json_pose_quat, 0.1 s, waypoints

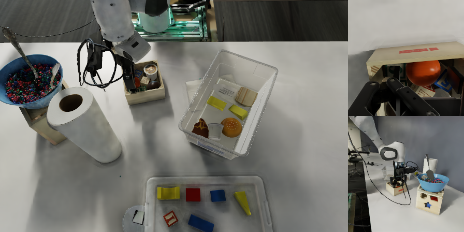R 438 -48 43, 0 0 -100, -99 -13 0, 70. Camera 918 110 670, -48 -2 -88, -1 100 -1
{"arm": {"position": [0.438, -0.048, 0.043], "rotation": [0.002, -0.753, 0.658, 0.000], "gripper": 0.070}}

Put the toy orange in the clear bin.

{"arm": {"rotation": [0.002, -0.752, 0.659, 0.002], "gripper": 0.033}}
